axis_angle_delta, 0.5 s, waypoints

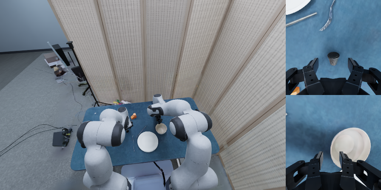R 528 -130 96, -19 -7 -98, -92 -34 21, 35. L 470 197 62, 0 0 -100, -51 86 0, 61. Camera -114 17 1136, 71 0 -71, -2 -100 -3

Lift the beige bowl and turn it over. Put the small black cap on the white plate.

right position: 0.0 0.0 0.0
left position: 0.6 0.4 -0.2; rotation: 0.00 -0.02 1.00 1.0; gripper: 6.2
